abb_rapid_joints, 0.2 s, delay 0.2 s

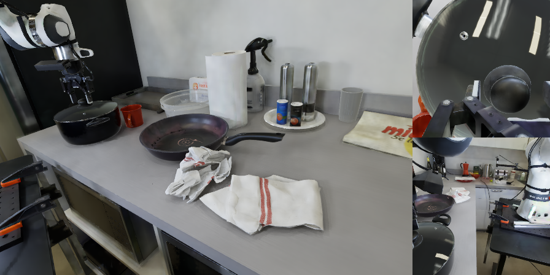R joints 28 23 16 -123 -12 143 19, 399 399 146, -2 -2 -100, -56 83 0, 75. Camera 265 -664 398, 50 75 -44, 80 -59 -9
MoveAbsJ [28.2,22.9,16.2,-122.9,-11.8,143.0,18.8], vmax, fine, tool0;
g_MoveTo 74.9;

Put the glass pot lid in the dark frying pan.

MoveAbsJ [28.7,23.4,15.6,-123.2,-12.7,145.2,19.9], vmax, fine, tool0;
g_MoveTo 74.8;
